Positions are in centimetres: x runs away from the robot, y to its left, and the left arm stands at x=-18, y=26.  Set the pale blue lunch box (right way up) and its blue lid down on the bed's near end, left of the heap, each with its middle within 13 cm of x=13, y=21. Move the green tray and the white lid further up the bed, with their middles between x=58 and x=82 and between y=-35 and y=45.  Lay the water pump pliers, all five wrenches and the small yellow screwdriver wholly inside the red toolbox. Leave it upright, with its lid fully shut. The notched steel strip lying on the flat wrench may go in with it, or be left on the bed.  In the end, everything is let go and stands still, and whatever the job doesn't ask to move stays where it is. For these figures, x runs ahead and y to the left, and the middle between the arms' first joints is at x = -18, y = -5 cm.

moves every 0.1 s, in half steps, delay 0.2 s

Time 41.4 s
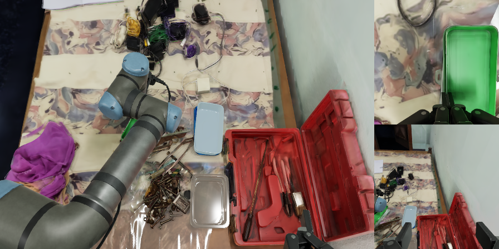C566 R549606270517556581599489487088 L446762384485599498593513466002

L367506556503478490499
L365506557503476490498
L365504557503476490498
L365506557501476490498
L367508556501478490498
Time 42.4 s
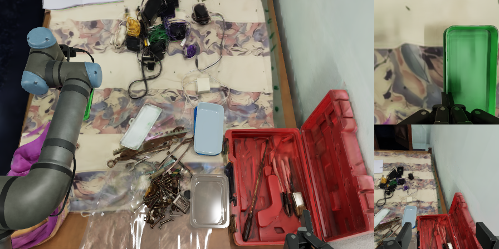C566 R549606270517556581599489487088 L387768409501600500600499499002

L492558501
L500530498498498500518
L500516498498498500518
L500504498498500500518
L500504500500500500505
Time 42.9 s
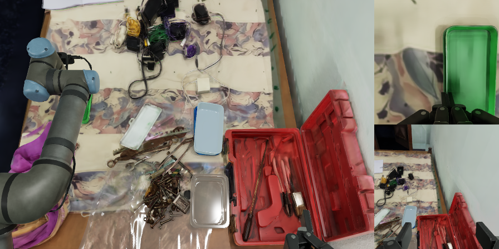C566 R549606270517556581599489487088 L384780410502600500600498501009

L500504500
L500504500
hold
hold
hold
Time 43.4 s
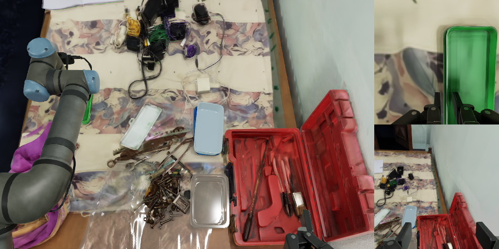C566 R549606270517556581599489487088 L384780410502600500600498502020

L500468500
L500436500
L519398490500504500500
L540386478502508502500
L582418456502516502500
L609456440502522502500
L626486430500524500500
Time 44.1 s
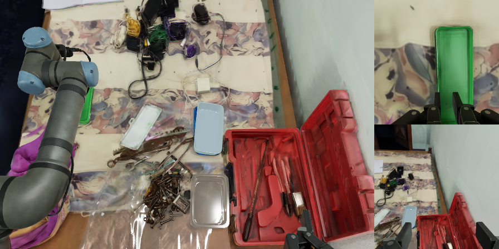C566 R549606270517556581599489487088 L389764407502600499600498498020

L626490430500524500500
L626492430502524500500
L628492430502524500500
L628492430502524502500
L628494430502524502500
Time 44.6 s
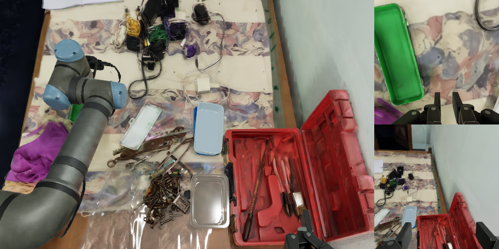C566 R549606270517556581599489487088 L414762393501600499598499482020

L626494428502524502500
L626494428502524500500
L609494440500522500500
L592494449500518500500
L550494473500510500500
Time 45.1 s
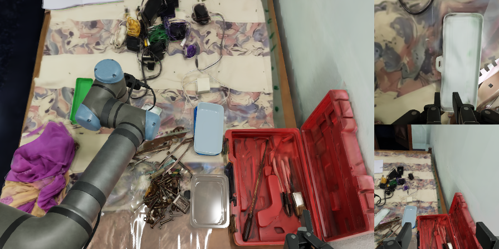C566 R549606270517556581599489487088 L446761375500600499592500462020

L523494488
L500494502
L500494502
L500494502
L500496502
hold
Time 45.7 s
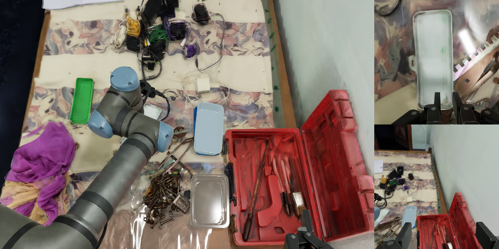C566 R549606270517556581599489487088 L454761370500600499590500456020

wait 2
L518516516498500504500
L533534533495500509500
L553566547491500515500
L557582551490500517500
L541584536493500513500
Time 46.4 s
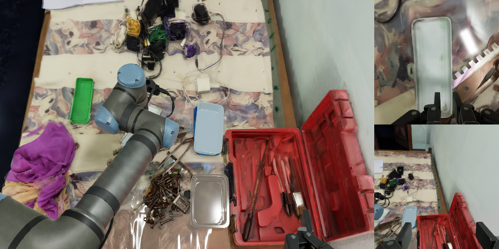C566 R549606270517556581599489487088 L457763373498600499590501456020

L520576518495500509500
L502556500
L502542498
L502520496500500500480
L502514496498500500480
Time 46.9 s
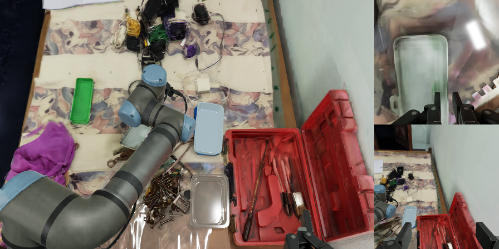C566 R549606270517556581599489487088 L464779380489599494590507456020

L502506496498500500481
L502504498
L500506498
L500506498
L500504498
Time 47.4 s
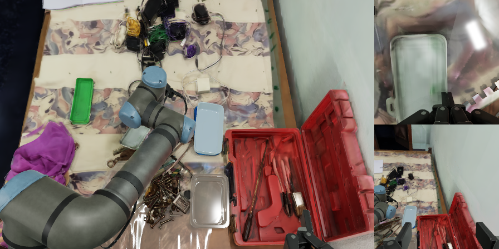C566 R549606270517556581599489487088 L464780380489599494590507456002

L500504498
L500504498
L500504498
L500482498
L500458498
L500438500
L502432502
L502456502
L500478500
L500496500
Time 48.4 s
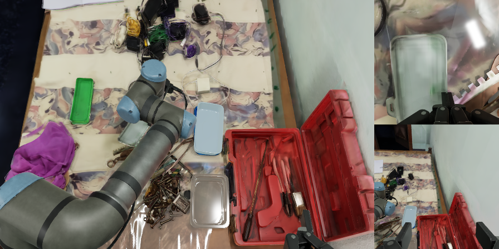C566 R549606270517556581599489487088 L464771380489599493590507456002

hold
L502496500
L500496500
hold
hold
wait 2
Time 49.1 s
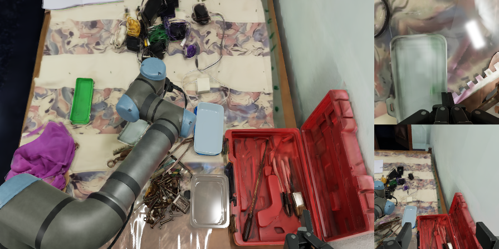C566 R549606270517556581599489487088 L464770380489599493590507456002

L476498522502492500498
L452498545506484501498
L417498578508470501498
L400502589508464503498
L387500601508460503498
L388500599508460503498
L394514592508462503498
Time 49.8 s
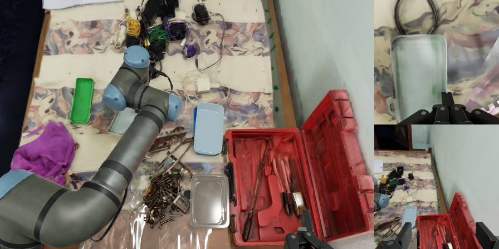C566 R549606270517556581599489487088 L449768394489599496596509474002

L401530585508464501498
L431560559506476501498
L457576536502486502498
L483570512
L490554505
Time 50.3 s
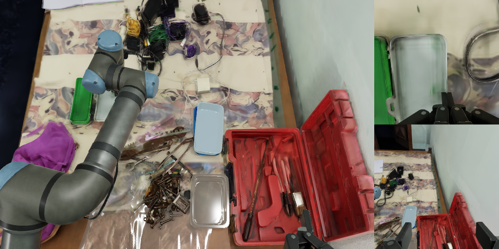C566 R549606270517556581599489487088 L429774412488599500599512500002

L498528500500500500516
L498516500500500500516
L498506500500500500516
L498504500
L498504500
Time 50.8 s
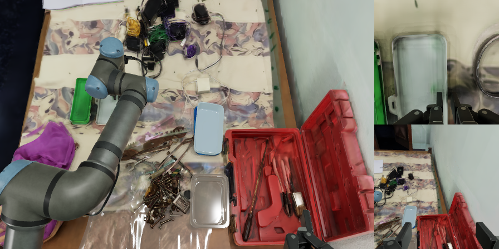C566 R549606270517556581599489487088 L428782413488599500599512501015

L498504498
hold
hold
hold
hold
L500468500
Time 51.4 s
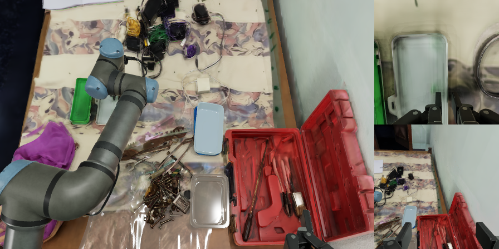C566 R549606270517556581599489487088 L428783413488599500599512501018

L500436500
L512392495
L523372488
L565396464502502496500
L599432443501504494500
L624464428499506494505
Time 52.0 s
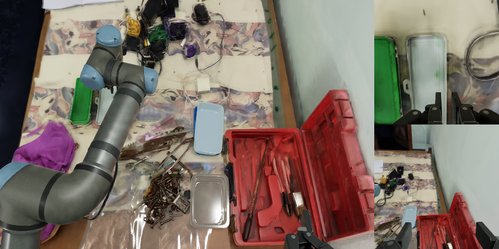C566 R549606270517556581599489487088 L429768412488599499599512501018

L626472428499506494505
L626478428499506494507
L626480426501504494500
L626478426502504496505
L626480426499506494500
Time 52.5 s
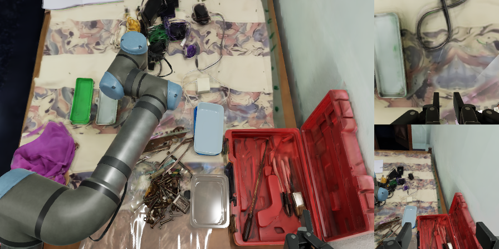C566 R549606270517556581599489487088 L454758397492600500600508497023

L626478428499506494505
L626480426499506494500
L626480426501504494505
L624480426499506494500
L607482438500504496500
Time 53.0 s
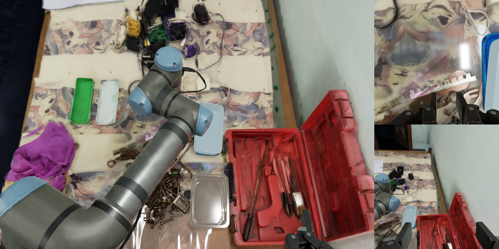C566 R549606270517556581599489487088 L482754381496600500600504493031

L589484446500504496500
L549492469
L521494486
hold
hold
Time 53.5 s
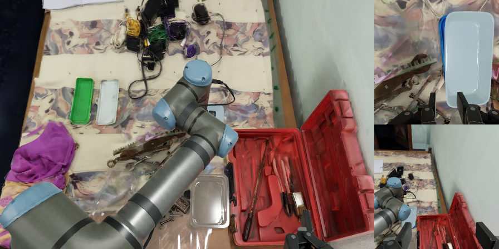C566 R549606270517556581599489487088 L505751368500600500600500490033

hold
L505524514
L509552527
L512590545
L511608549
L507606537
L504590522
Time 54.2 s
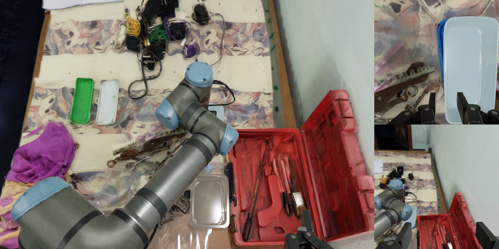C566 R549606270517556581599489487088 L506760373500600500600500490033

L501560506
L498544502
L498520500500498502467
L498512500500498502467
L498504500500498500469
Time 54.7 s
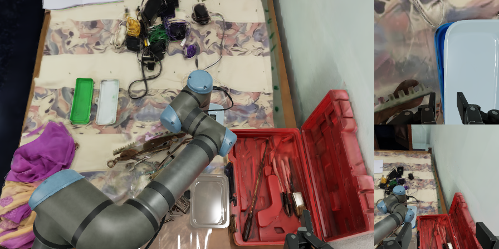C566 R549606270517556581599489487088 L507776377500600500600500490032

L502504498500500500485
L502504498
hold
hold
hold
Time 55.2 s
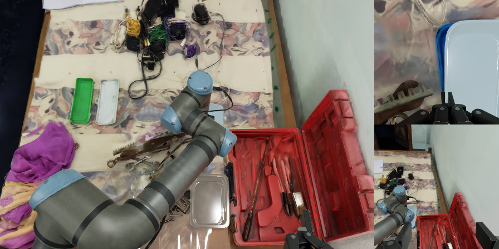C566 R549606270517556581599489487088 L507776377500600500600500491003

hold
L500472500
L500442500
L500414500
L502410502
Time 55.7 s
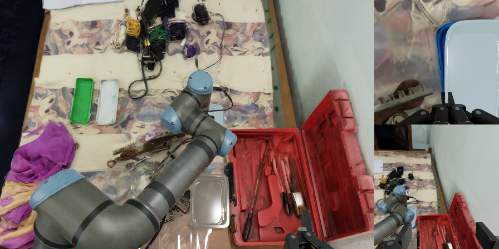C566 R549606270517556581599489487088 L507775377499600500600501491003

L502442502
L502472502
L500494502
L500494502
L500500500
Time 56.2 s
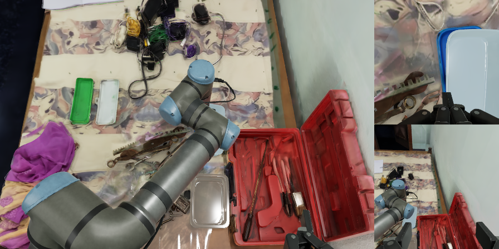C566 R549606270517556581599489487088 L507762377499600500600501491000

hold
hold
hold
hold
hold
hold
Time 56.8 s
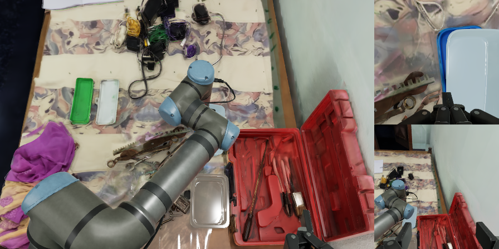C566 R549606270517556581599489487088 L507763377500600500600500491000

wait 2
L500500500500500500534
L500500500500500500534
L500500500500500500532
L500500500500500500519
L500500500500500500507
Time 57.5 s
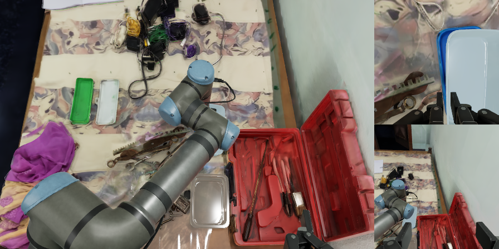C566 R549606270517556581599489487088 L507762377500600500600500491021

hold
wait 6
L504526498
L508552495
L507570493
L504568496
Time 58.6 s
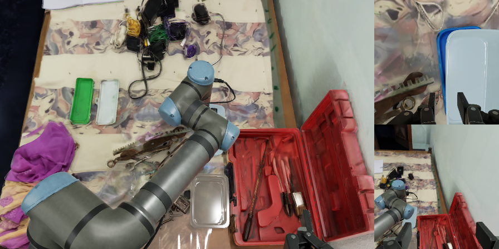C566 R549606270517556581599489487088 L507764377500600501600500491034

L500552498
L500538498
L500520498498500500466
L500512498498500500466
L500506500498500500468
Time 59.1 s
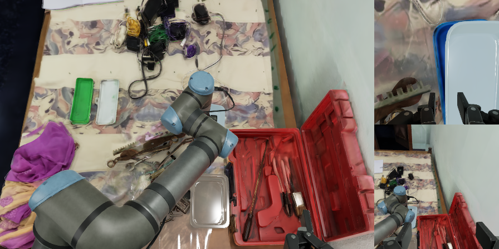C566 R549606270517556581599489487088 L508775376500600501600500491033

L498506500498500500484
L498506500
L496504500
L496504500
hold
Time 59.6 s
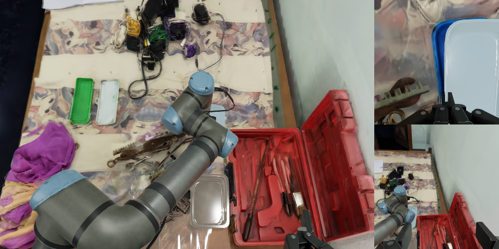C566 R549606270517556581599489487088 L508776376500600500600500491003

hold
L498472500
L500442500
L500416500
L502410502
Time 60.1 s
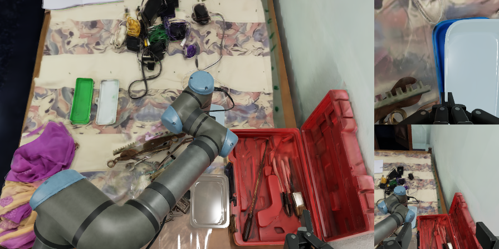C566 R549606270517556581599489487088 L508774376500600499600500491003

L502442502
L502472502
L500494500
L500494500
L500494500
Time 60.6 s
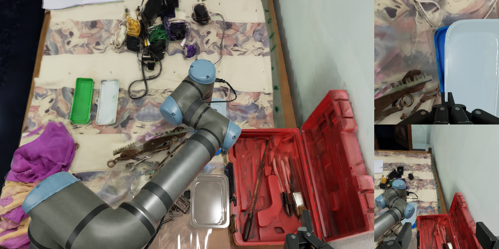C566 R549606270517556581599489487088 L508762376500600499600500491003

L502496500
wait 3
L482498476
L461498451502498498498
L434496418
L421496405502496496498
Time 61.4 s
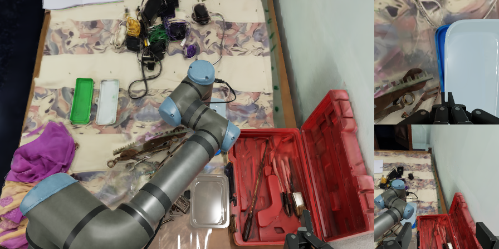C566 R549606270517556581599489487088 L507761375500600499600500491003

L410496392499496494498
L412494392499496494498
L412496392499496494498
L412496392
L410496392501496494498
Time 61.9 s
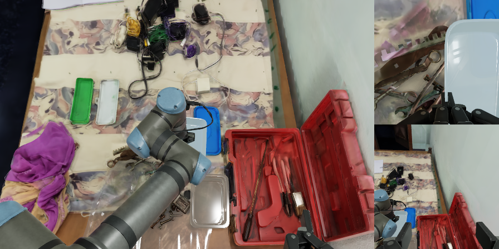C566 R549606270517556581599489487088 L488760351504600500600496494003

L412496392501496494498
L412496392501496494498
L412496392
L412496394500498496498
L412496394499496494498
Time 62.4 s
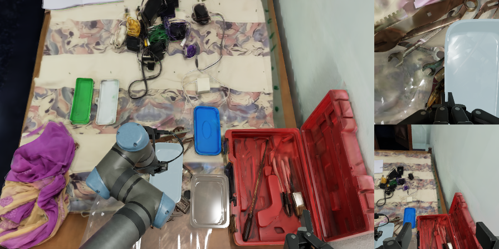C566 R549606270517556581599489487088 L468759325508600501600492497003

L412496392501496494498
L412496392501496494498
L412498392
L412498392499496494498
L420516399
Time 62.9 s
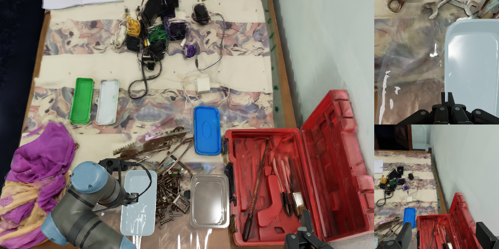C566 R549606270517556581599489487088 L447758300512599502599488499003

L428536410500496496498
L452566440
L469582465
L489588487
L493586495
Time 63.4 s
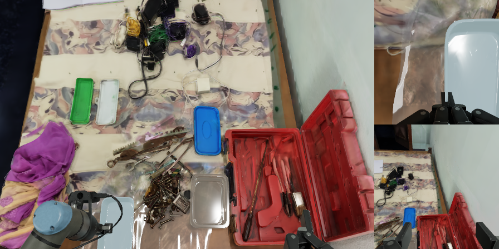C566 R549606270517556581599489487088 L432766281515599502599485501003

L500566500
L500550500
L500522498500500498522
L498510498500500500522
L498502498500500500521
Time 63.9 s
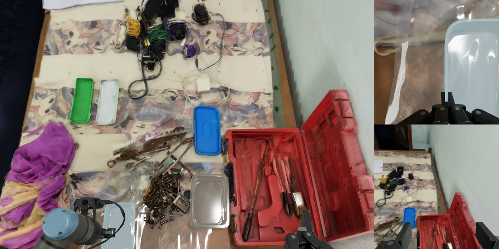C566 R549606270517556581599489487088 L431780280515599502599485501003

L500502500500500500508
hold
hold
hold
hold
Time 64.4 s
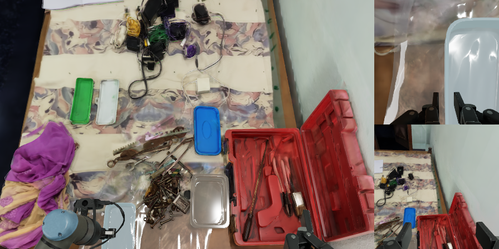C566 R549606270517556581599489487088 L431782280516599502599484501024

L498468500
L498434500
L509388509
L516374517
L549400552500500502500
L574442582500500504500
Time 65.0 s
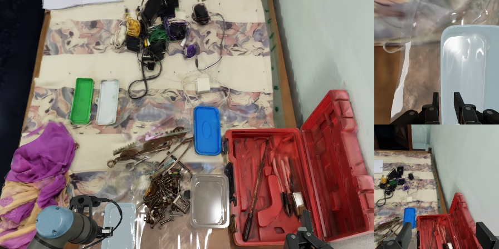C566 R549606270517556581599489487088 L431769280515599502599484501024

L596484604499502506500
L596494608499502506500
L598504610499502506500
L598504610501500506500
L600504609
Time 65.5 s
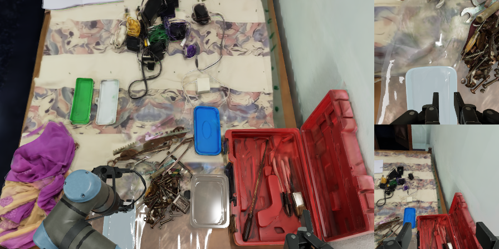C566 R549606270517556581599489487088 L448759300512599501599488501024

L600504607501500506500
L600504607499502506500
L598504608499502506500
L598504608498502504500
L598506608499500506500
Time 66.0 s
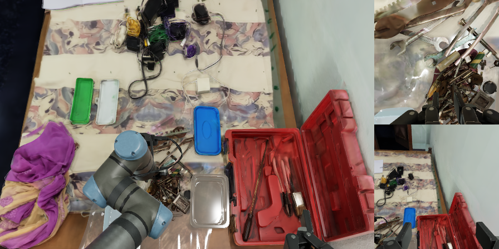C566 R549606270517556581599489487088 L471760325507600501600493500024

L600504607499500506500
L600504607501500506500
L598504606500502504500
L598506606501502506500
L585506593
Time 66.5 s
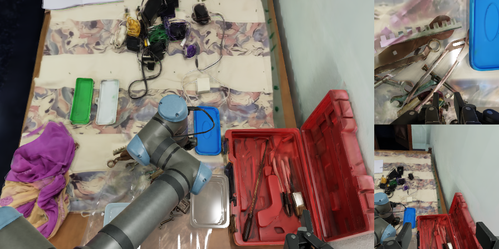C566 R549606270517556581599489487088 L493760350503600500600497500024

L573506576498500504500
L540502541
L519502514
hold
hold
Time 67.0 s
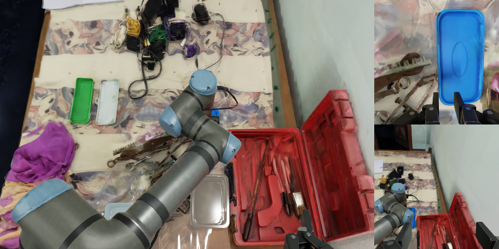C566 R549606270517556581599489487088 L509761367500600500600500500024

L502496500
L502496500
L502496500
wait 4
L498518520500500504500
L496536541501498508500
L489568559499498514500
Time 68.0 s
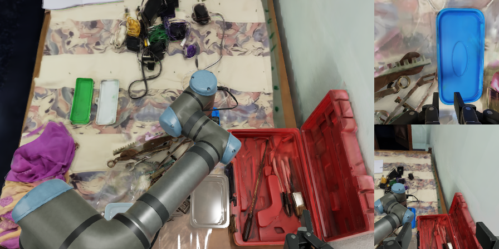C566 R549606270517556581599489487088 L509761367500600500600500500024

L484582564499498514500
L486584547499498510500
L488574527
L493552507
L492538503
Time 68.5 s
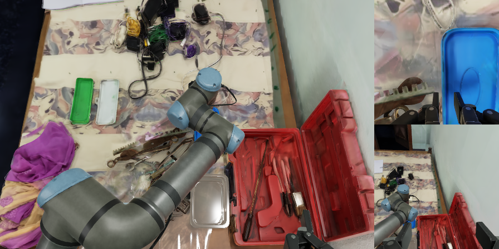C566 R549606270517556581599489487088 L507775379492600500600508501024

L494520499500500502476
L494514499500500502476
L496508498500500502478
L500504500498500500492
L500504500498500500492
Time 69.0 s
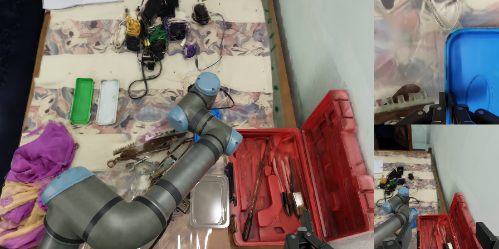C566 R549606270517556581599489487088 L506781379491600500600509501009

L498504500498500500492
L496504500
L496504500
hold
hold
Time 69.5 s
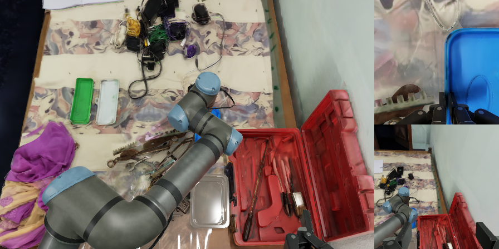C566 R549606270517556581599489487088 L507781379491600500600509501009

L500472498
L500440500
L502414500
L502408504
L502440502
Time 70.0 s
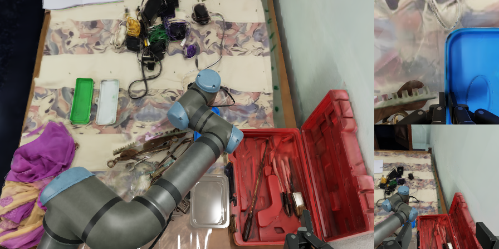C566 R549606270517556581599489487088 L506776379491600499600509501009

L502470502
L502492500
L502494500
L502492502
L502492502
L502494502
hold
